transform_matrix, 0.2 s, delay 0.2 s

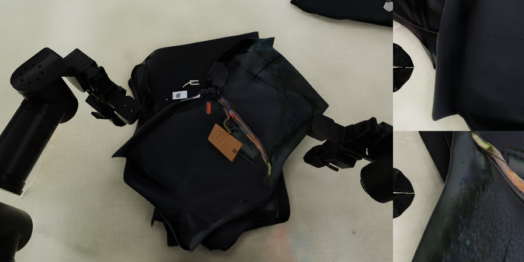R 387 -288 70, 9 26 -96, 90 -43 -3, 0. L 553 229 89, -7 -6 -100, -70 72 0, 0. Camera 207 50 836, 36 -4 -93, -11 -99 0
right matrix: 0.423 0.902 0.087 0.387 0.865 -0.431 0.258 -0.288 0.270 -0.034 -0.962 0.070; gripper: 0.000
left matrix: -0.713 -0.698 -0.066 0.553 -0.696 0.716 -0.058 0.229 0.088 0.005 -0.996 0.089; gripper: 0.000

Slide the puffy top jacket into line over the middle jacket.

right matrix: 0.430 0.898 0.092 0.390 0.861 -0.439 0.258 -0.291 0.272 -0.032 -0.962 0.070
left matrix: -0.730 -0.679 -0.077 0.549 -0.677 0.734 -0.048 0.231 0.089 0.017 -0.996 0.090
